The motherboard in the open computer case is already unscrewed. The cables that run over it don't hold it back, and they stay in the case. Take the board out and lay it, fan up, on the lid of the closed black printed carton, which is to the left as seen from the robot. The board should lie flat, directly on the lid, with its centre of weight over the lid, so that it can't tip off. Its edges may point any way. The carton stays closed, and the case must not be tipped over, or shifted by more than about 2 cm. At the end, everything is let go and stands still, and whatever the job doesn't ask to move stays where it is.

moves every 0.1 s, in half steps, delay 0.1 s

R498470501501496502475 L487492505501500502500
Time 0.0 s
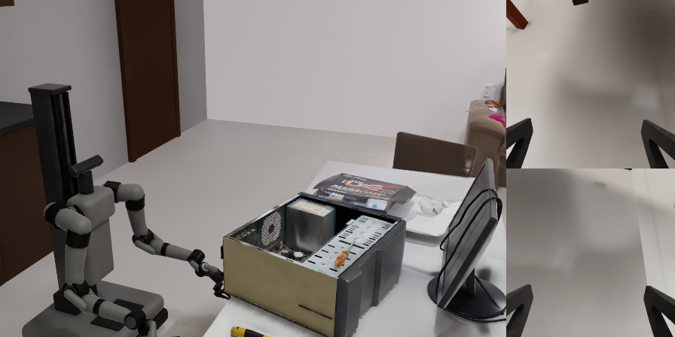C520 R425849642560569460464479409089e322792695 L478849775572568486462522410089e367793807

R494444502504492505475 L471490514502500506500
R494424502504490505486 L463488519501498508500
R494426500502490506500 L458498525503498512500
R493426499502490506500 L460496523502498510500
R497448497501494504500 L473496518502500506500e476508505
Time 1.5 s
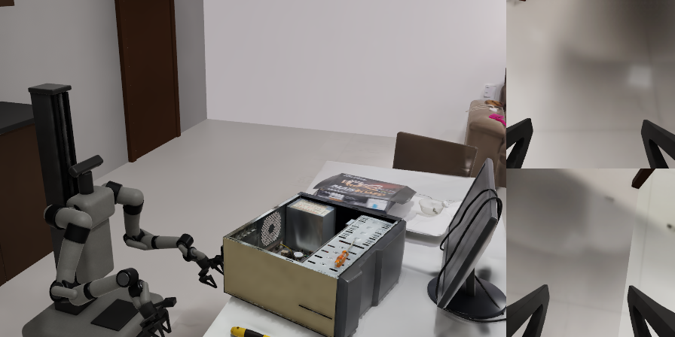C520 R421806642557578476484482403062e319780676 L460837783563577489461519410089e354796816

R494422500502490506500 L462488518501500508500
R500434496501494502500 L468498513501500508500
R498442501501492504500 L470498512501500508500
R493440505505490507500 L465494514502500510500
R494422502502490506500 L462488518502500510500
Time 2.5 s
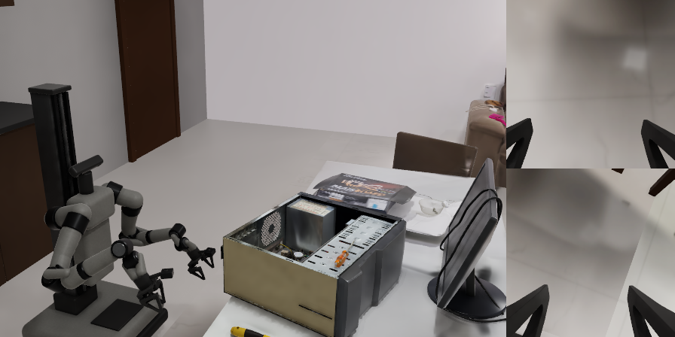C520 R418776645553584491501489401062e321755659 L445830790554584491461516409089e347796820

R493444494500496504500 L470496510501500508500
R492444501505492507500 L465494514500500511500
R491422493500492506500 L463486515501500508500
R496432489 L472494511500500506500
R497440497501494504500e487410494 L470496510501500508500e494490524
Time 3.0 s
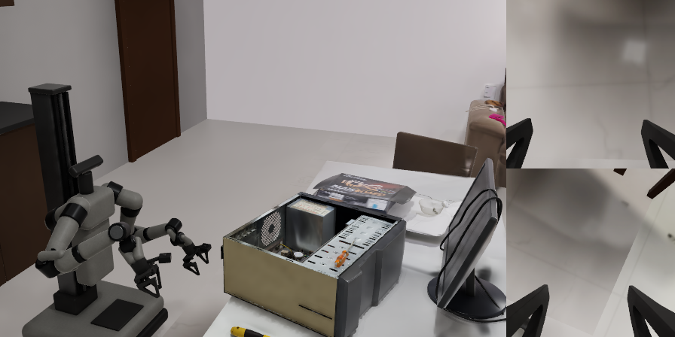C520 R416759644550586493507488401062e320736655 L438827792550586491460514409089e345795823

R494442500505492507500e482390499 L466492516504500509500
R493414492501492504500 L462490524506498509500
R499418487 L473494519505498507500
R500428494499494498500 L473496518505500507500
R493438499504492505500e488398513 L467488520504500509500
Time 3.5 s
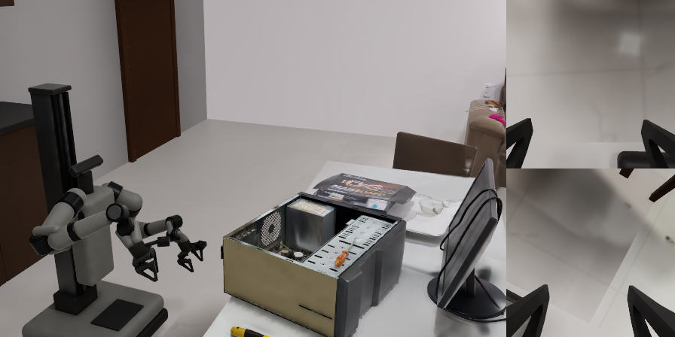C520 R415745645546589499514491401062e317714655 L431824794545589491460512409089e343792828

R492418497504490505500e487380516 L461480522502498510500
R498410490 L475480512
R499412492497494499500 L475480512502500506500
R492428497502492506500 L469480515502500506500
R490418496502490506500 L463478519503500507500
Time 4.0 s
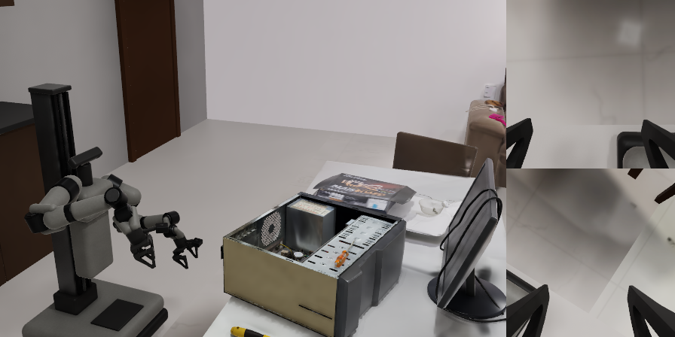C520 R413732645541591504521495402062e315695658 L424821798540591493460511409089e338782831

R497424497500492500500e493420516 L471482514500498506500
R491424495501492502500e489420515 L475480512500498506500
R483428494501490504500 L471480514500498506500
R479418491500488504500 L462478518503500507500
R485430489499492503500 L473480513502500506500
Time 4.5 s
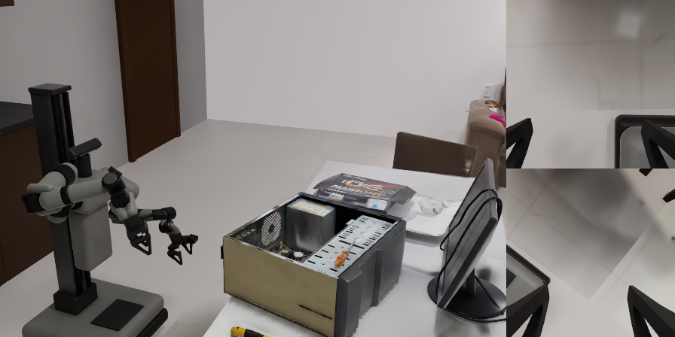C520 R409717645536593509530498405062e313678661 L417818801535593494460509409089e333771834

R479432485497492503500 L473480513500500506500
R468440485498488505500 L470482516501498508500
R461430479499488507500 L461480516502500510500e479446513
R474438483497492503500 L472482511500500506500e485460510
R471442482496490501500 L474482515502500506500
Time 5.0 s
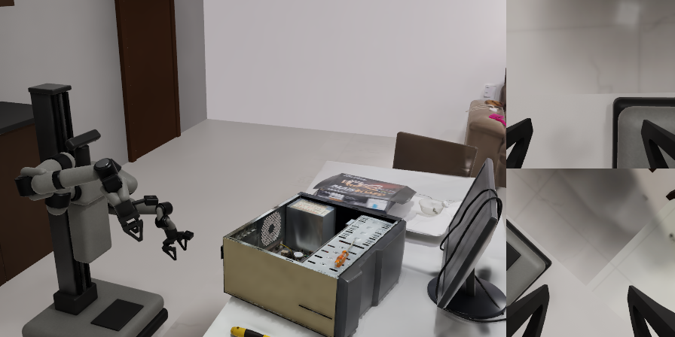C520 R403703642531595511538498408062e308665663 L410814804529595495460507409089e328760836

R459446480496486506500 L468482517502498506500
R448442473495486509500 L464478519503498507500
R467446481497490503500 L474480515502500506500
R465448482497490503500 L476480514502500506500e487464512
R457450479496488506500e471456514 L469482515500500506500e483458511
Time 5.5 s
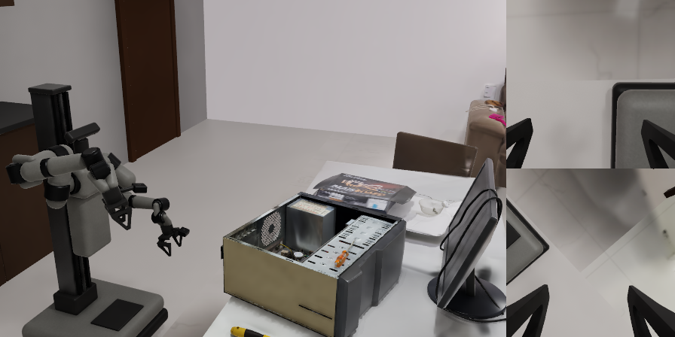C520 R395692637526596511546497411062e302655665 L404810807526597496460507409089e324751838

R448444473494486507500 L463480515501500508500
R460448475494492502500 L472482511500500506500
R461446477494490502500 L475480512500498506500
R454450477496486506500 L469480515500498506500
R445444470494486507500 L462478513501500508500
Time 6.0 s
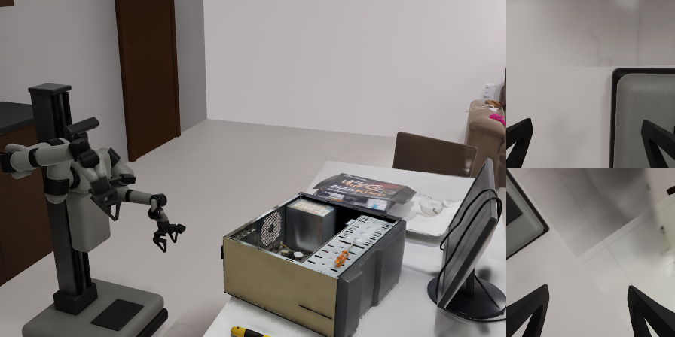C520 R384682633520597510558497419062e295646668 L397807810520598497461506408089e320742840

R460456475495492504500 L471484509500500506500
R461456477496492506500 L473482509500500506500
R454452476496488506500 L468482513500500506500
R448442472496486506500 L463478515501500508500
R465442482494490500500e484448519 L474484515e478462489
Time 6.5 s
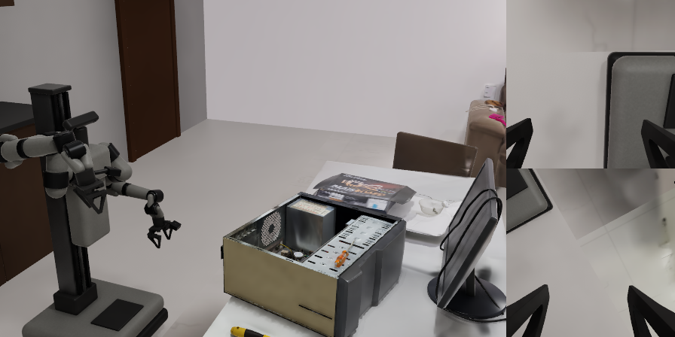C520 R372674626512599509566499424062e291638671 L389803813514599497461503408089e317733842

R477426492493486499500e484440515 L471482509500500506500e475464471
R462440487495484504500 L464478508501496513500
R467468481498494505500 L471480508498498505500
R480438487493490499500e482442503 L476484510500500506500e478456466
R497446499495488498500e480440493 L478486505e482442471
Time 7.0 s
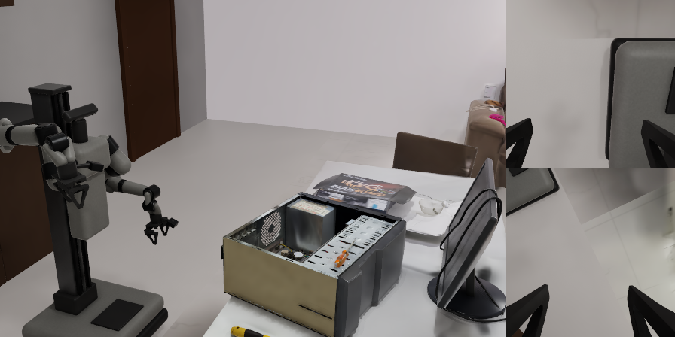C520 R362664622508599506571499430062e288626677 L385800816509600500461503408089e313726838

R488480496e484440493 L481486501497500499500e490432485
R484502493e487440494 L486490502e497426497
R473468487497492503500e481436497 L476482510498500501500e501422502
R459444480495486504500e477434501 L467476515503498507500e503420507
R468456485497492503500e480436499 L474478511501500502500e504420509
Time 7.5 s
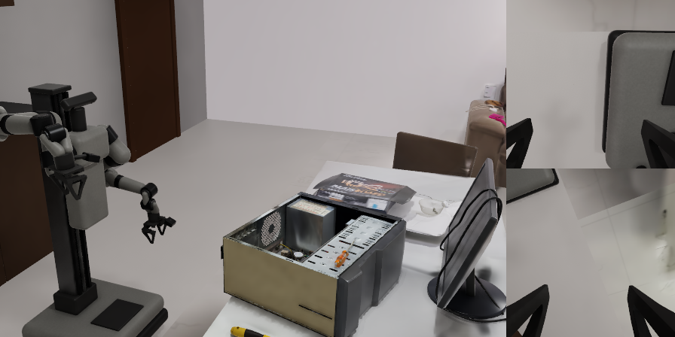C520 R359658621507600504576498435062e285616677 L381799817506600499462501407089e311715836

R465458484497492503500e482434499 L474478511498502501500e507418512
R468466485498492505500e484436498 L475480512e506418510
R469460482497492503500e484436498 L474478515501502502500e502422504
R471458482496492502500e484442498 L472478511e496434495
R472464483497494503500 L478480509501500502500e495446493
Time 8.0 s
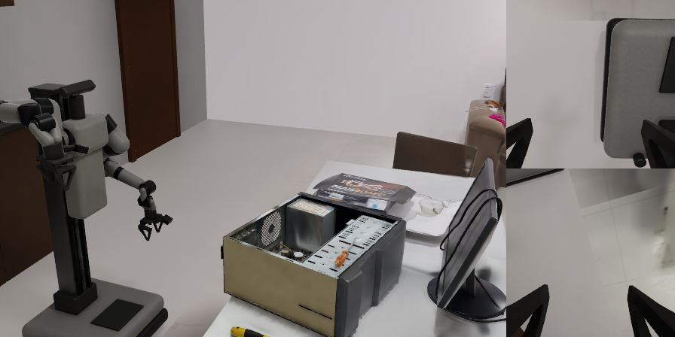C520 R351651617503600502581499441062e281605677 L376796819503600499462500407089e313702839

R475472486497496503500 L479484506
R484478492499494503500 L483486505499500503500
R487482494499494503500 L486490502
R484490493 L486494503502502504500
R484488493499496503500 L486496508
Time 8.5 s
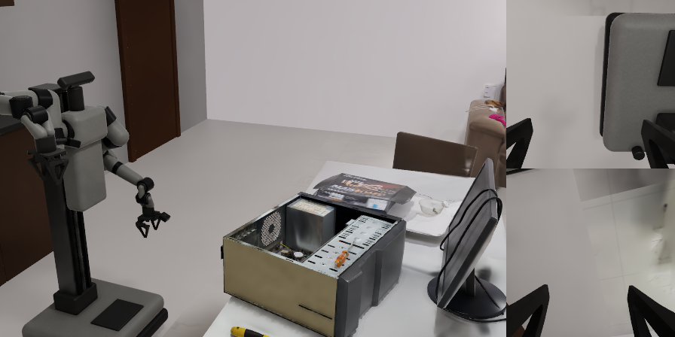C520 R348645615502600501583499445062e280598677 L373794820502600498462499407089e313694839

R484490492 L488496507
R486488493499496503500 L487496505e515480522
R488490492 L489496505e519480525
R491494495 L494496507
R492498497 L494500507
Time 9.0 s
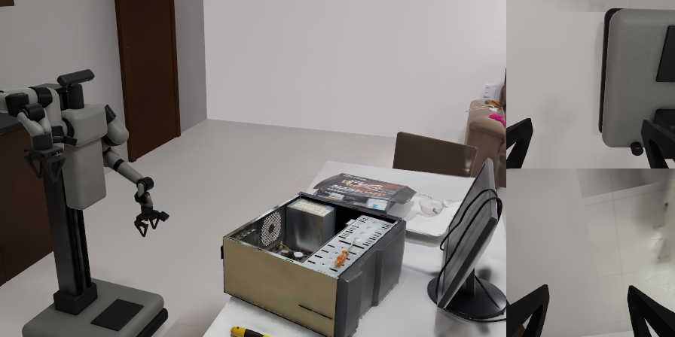C520 R345643614500600500585499447062e279596678 L371792820501600498462499407089e316690842

R495500498 L493502505e497502497
R495500498 L495502504e493506494
R495500498 L493502503
R495498498 L494500500
L495500504e497504497
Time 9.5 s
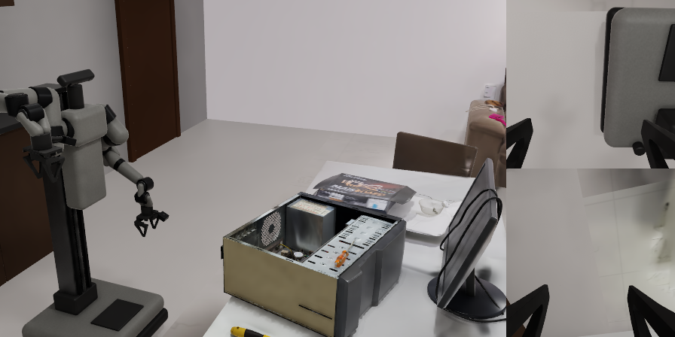C520 R345643614500600500585500447062e279596678 L371793821501600499462500407089e317690843

L501498502e493506494
hold
L498498496
hold
hold
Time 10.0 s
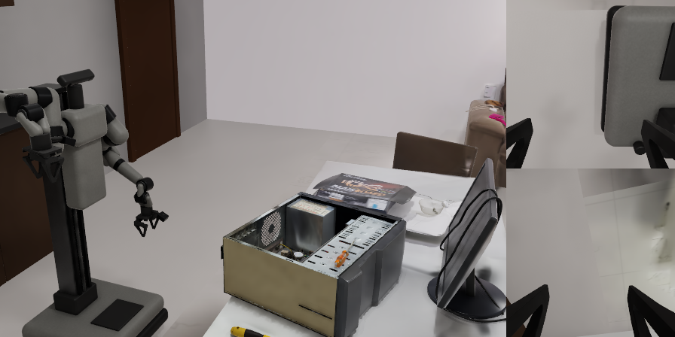C520 R344643614500600500585500447062e279596678 L371793821501600500462500408089e317690843

hold
B505501501
B509501502
B514502502
B517503503
B519504503
B519504503
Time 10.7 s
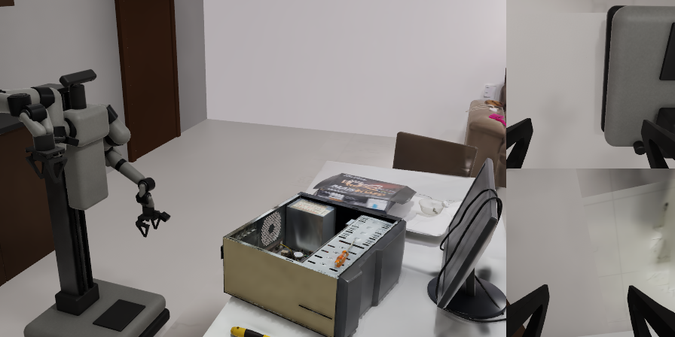C520 R348643613500600500585500447062e282596676 L373793820501600500462500407089e319690842

B519504503
B519504503
B519504503
B519504503
B519504503
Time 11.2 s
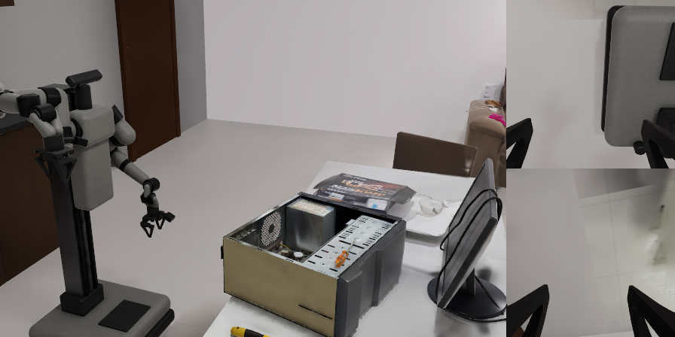C520 R355643612500600500585500448062e289596675 L379793819501600500463500407089e325690841

B519504503
B519504503
B518504503
B518504503
B518504503
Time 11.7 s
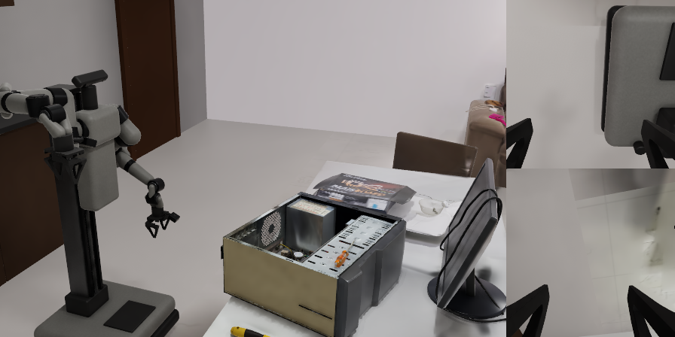C520 R362643611500600500586500449062e296596673 L385793818501600500464500407089e330690840

B519504503
B519504503
B519504503
B519504503
B519504503
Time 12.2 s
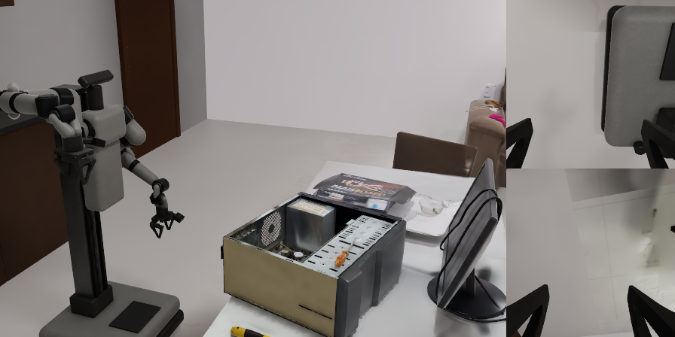C520 R369643610500600500586500449062e302596672 L390793818501600500464500407089e336690839

B519504502
B519504503
B519504503
B519504503
B519504503
